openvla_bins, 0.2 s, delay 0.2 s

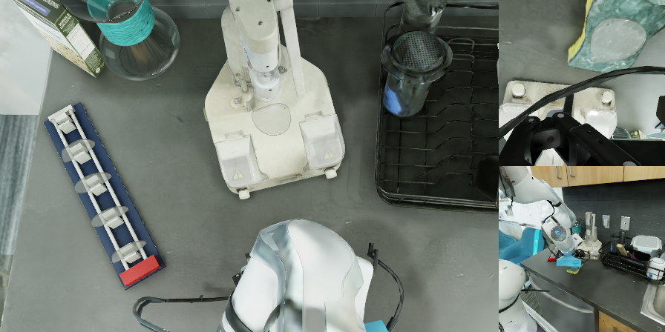R 39 115 815, -19 -32 93, -92 40 -6, 82. Camera 888, -10 -31 -95

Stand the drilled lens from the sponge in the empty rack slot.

128 132 129 127 127 128 234
